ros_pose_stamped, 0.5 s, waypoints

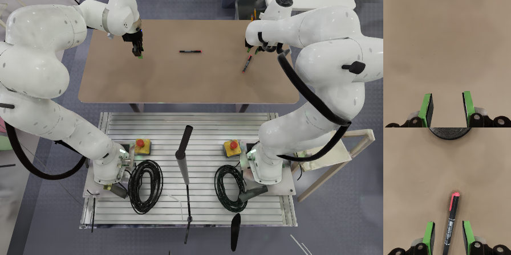R 538 -355 79, 17 6 -98, -24 -96 -10, 33. L 478 244 126, 1 0 -100, 100 -1 1, 36. Camera -254 -18 960, 36 0 -93, 0 -100 0
right_pose: {position: {x: 0.5385, y: -0.3551, z: 0.0792}, orientation: {x: -0.988, y: 0.127, z: -0.083, w: 0.039}}
right_gripper: {position: 0.0333}
left_pose: {position: {x: 0.4784, y: 0.2436, z: 0.1264}, orientation: {x: 0.709, y: 0.705, z: 0.002, w: 0.001}}
left_gripper: {position: 0.0362}

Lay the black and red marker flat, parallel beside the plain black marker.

right_pose: {position: {x: 0.5144, y: -0.3419, z: 0.0629}, orientation: {x: -0.977, y: 0.214, z: 0.001, w: -0.001}}
right_gripper: {position: 0.0336}
left_pose: {position: {x: 0.4786, y: 0.2434, z: 0.1263}, orientation: {x: 0.710, y: 0.705, z: 0.002, w: 0.001}}
left_gripper: {position: 0.0358}
